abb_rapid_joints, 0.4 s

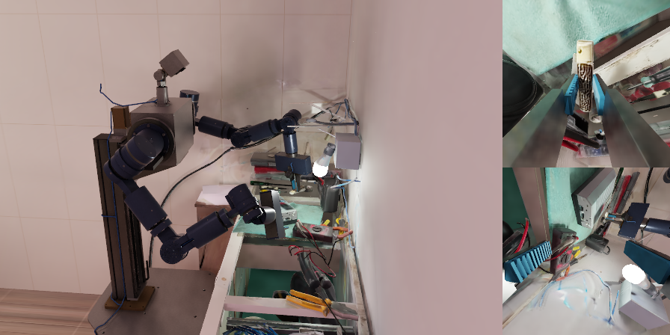R joints 132 -76 76 84 76 -78 23, 490 -227 122, 28 87 -39, -20 46 87, 92. L joints 10 107 93 34 7 -108 -72, 534 160 67, 14 7 -99, -83 55 -8, 18. Camera 526 -1714 845, -10 93 -34, 99 10 0
T_ROB_R: MoveAbsJ [132.1,-76.4,76.4,83.7,75.9,-78.4,23.1], vmax, fine, tool0;
T_ROB_R: g_MoveTo 92.0;
T_ROB_L: MoveAbsJ [9.8,107.5,93.3,33.6,6.6,-107.7,-72.0], vmax, fine, tool0;
T_ROB_L: g_MoveTo 18.3;

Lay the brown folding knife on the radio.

T_ROB_R: g_MoveTo 91.9;
T_ROB_L: MoveAbsJ [8.2,108.0,107.3,41.6,-13.4,-111.1,-49.6], vmax, fine, tool0;
T_ROB_L: g_MoveTo 0.0;
